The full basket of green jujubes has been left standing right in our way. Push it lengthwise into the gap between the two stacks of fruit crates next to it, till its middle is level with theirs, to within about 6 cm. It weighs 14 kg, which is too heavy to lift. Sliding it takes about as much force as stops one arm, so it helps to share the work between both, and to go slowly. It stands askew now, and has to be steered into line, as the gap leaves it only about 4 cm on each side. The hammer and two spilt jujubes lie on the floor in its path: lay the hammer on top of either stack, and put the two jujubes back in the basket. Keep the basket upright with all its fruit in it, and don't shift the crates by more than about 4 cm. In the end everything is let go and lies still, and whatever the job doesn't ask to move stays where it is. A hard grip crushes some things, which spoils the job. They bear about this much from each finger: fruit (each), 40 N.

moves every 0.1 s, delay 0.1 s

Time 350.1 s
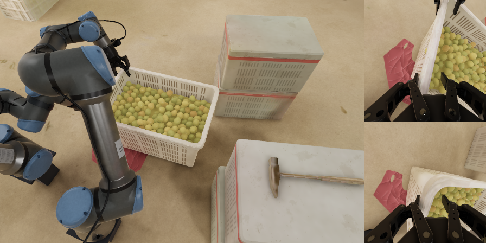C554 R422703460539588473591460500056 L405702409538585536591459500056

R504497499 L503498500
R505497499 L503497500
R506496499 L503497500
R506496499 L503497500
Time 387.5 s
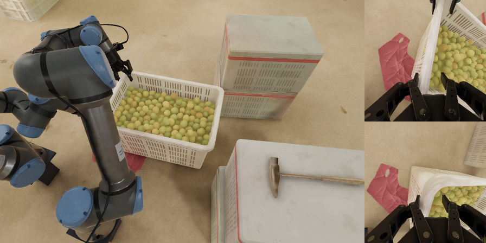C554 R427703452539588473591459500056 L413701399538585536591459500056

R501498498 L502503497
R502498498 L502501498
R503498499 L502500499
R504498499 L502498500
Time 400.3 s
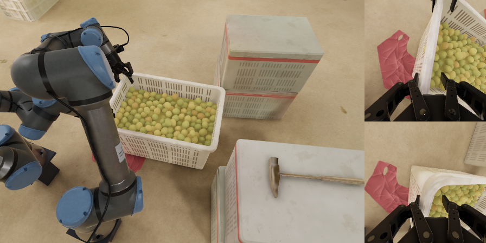C554 R428703449539588473591459501056 L415702396537586536592460500056

R501496500 L502498499
R502497500 L501499499
R503497500 L502498499
R504498500 L502498499
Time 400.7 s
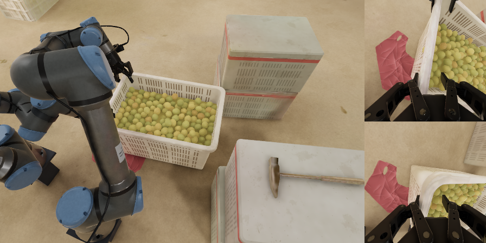C554 R428702449539588473591460501056 L416702396538585537591459500056

R505498500 L503498500
R506497500 L503498500
R507497500 L503498500
R507497500 L503497499
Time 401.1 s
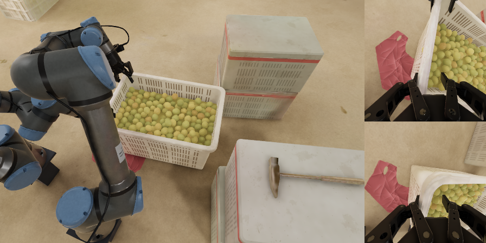C554 R428702449539588473592460501056 L416701396538585537591460500057

R507496500 L503496499
R508495500 L504496499
R508495500 L504495499
R508495500 L505495499
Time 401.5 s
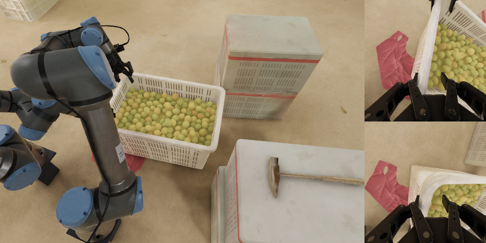C554 R428702449539588473592460501056 L416701396537585537592460501057

R508494500 L505495499
R509494500 L505495499
R508494500 L505495499
R509494500 L505495499
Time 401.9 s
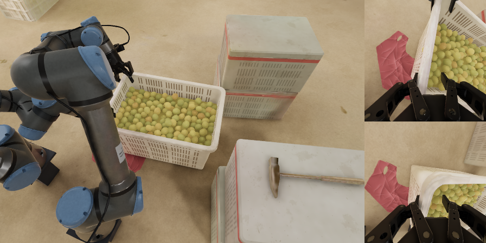C554 R428702449539588473592460501056 L416701396537585537592460501057

R509494500 L505494499
R509494500 L505495499
R509494499 L505495499
R508495499 L505496499
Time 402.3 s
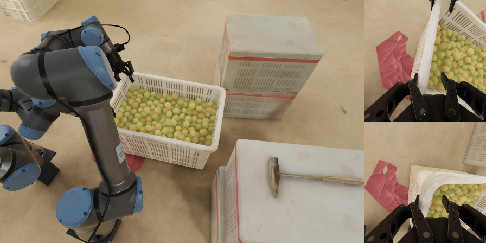C554 R429701449538588473592460501056 L417700396537586537592460501057

R508496499 L505496499
R508496499 L505496498
R508496499 L505496498
R508496499 L505497498
R509496499 L505497498
R509496499 L505497498
R500500500500500500500 L500500500500500500500
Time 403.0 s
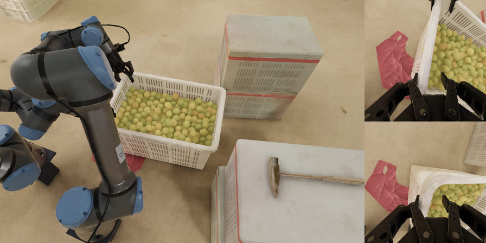C554 R429701448538588473592460501056 L417700396537585537592460501057

R500500500 L500500500
R498498503 L500497501
R499501505 L500498503
R500499504 L497499503
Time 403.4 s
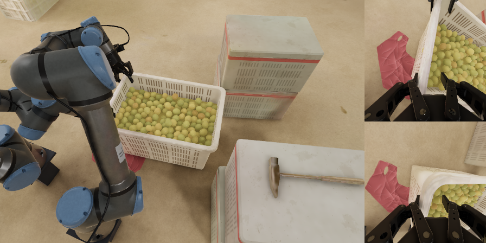C554 R428702449538588473592460501056 L416700396536586537592461501056

R501502501 L497500502
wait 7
R500501499501500499500 L501502499
R501501497 L501503498500501499500
R501501496 L502505497
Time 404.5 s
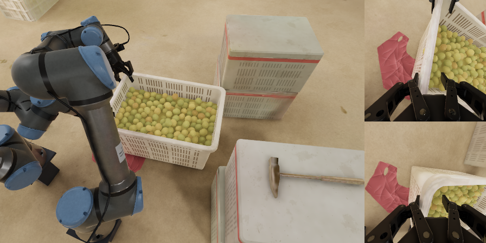C554 R428702450539588474592460501056 L415700396537585537592460501056

R500499497 L502504497
R501498498 L503502499
R502498499 L502500500
R503497499 L503498500
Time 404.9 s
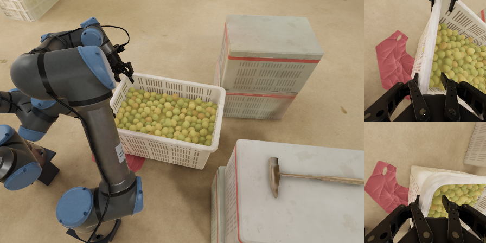C554 R429702449539588474591459500056 L416702396538585536591460500056

R504498499 L503497500
R505497499 L503497500
R506497499 L503498500
R506496499 L504497500
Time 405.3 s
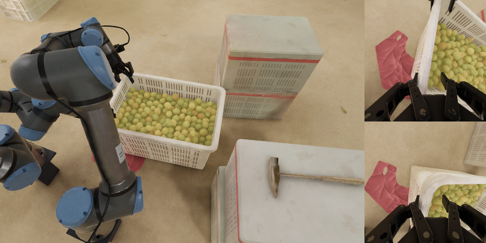C554 R429702449539588474592460501056 L416701396537585536592460500056

R506496499 L504496500
R506495499 L504496500
R507495498 L504495500
R507494498 L505495500
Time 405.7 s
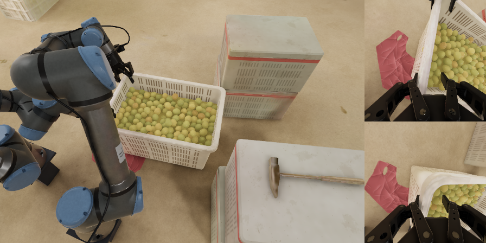C554 R429702449539589474592460501056 L417701396537586536592461500057

R507494498 L505494500
R508493499 L505494500
R508493498 L505494500
R508493498 L505494500
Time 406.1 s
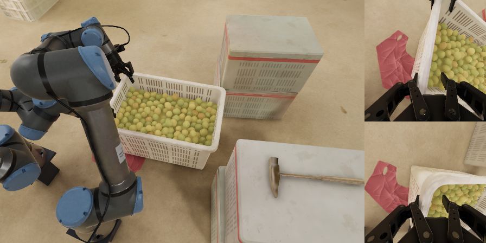C554 R429702449539589474592460501056 L417701396536586536592461500057

R508493498 L505494500
R508494498 L505494500
R507494498 L505495500
R507494498 L505495500
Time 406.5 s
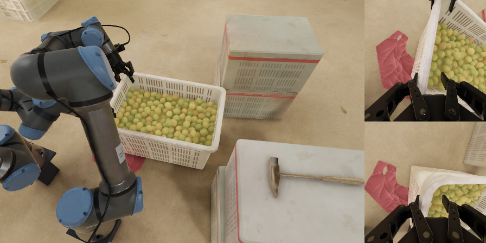C554 R429702448539589474592460501056 L417700395536586536592461500057

R507495498 L505496499
R508495498 L505496499
R508495498 L506496499
R508495498 L506495499
R508495498 L506495499
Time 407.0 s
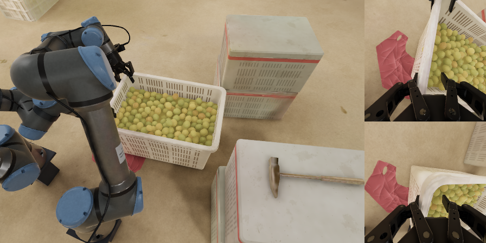C554 R429702448539589474592460501056 L417700395536586536592461501057

R508494497 L506495499
R508495498 L506496499
R508495497 L506496499
R507495498 L505496499
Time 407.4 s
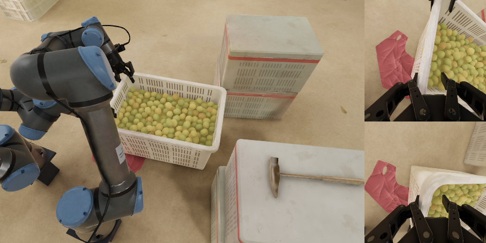C554 R429702448539589474592460501057 L418700395536586536592461500057

R507495498 L505496499
R507495498 L505496499
R508495498 L505496499
R508495498 L506496499
R508495498 L506495499
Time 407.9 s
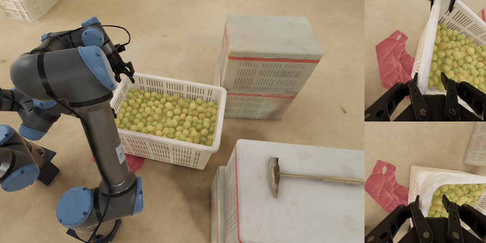C554 R430702448539589474592460500056 L418700395536586536592461501057

R508495498 L506495499
R508494498 L506495499
R508495498 L506495499
R507495498 L506496499
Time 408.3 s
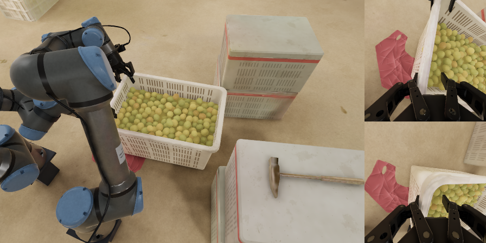C554 R430702448539589474592460501057 L418700394536586536592461500057

R508495498 L506496499
R508495497 L506496499
R508495497 L506496499
R508495497 L506496499
R500500500 L500500500500500500500
R500500500500500500500 L500500500
L499500500
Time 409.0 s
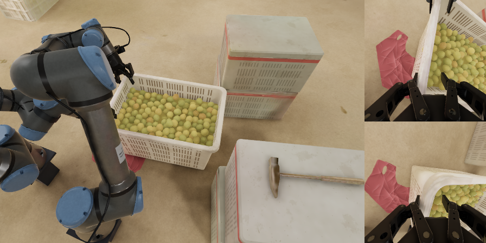C554 R429703447539588474592460501056 L418701394536586536592461501057

R495504504
R496501504
R497500503
hold
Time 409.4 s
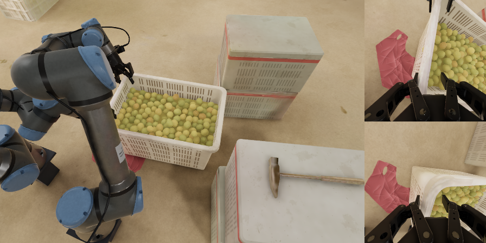C554 R429704448539588474592460501056 L417701394536586536592461501056

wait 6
R500499500
R501498499501501499500 L499501500500501499500
R502497498 L499502501
R502497498 L499502501
R502497498 L500502500
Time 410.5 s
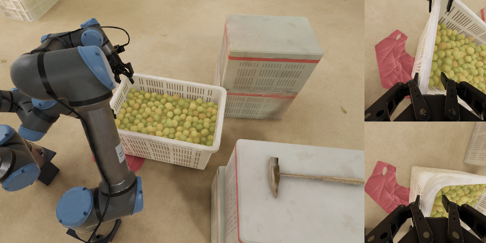C554 R429703448539588474591459500056 L417701394538585536592460500056

R503497498 L500502500
R504497498 L501501500
R504498498 L502500500
R504498498 L502498500
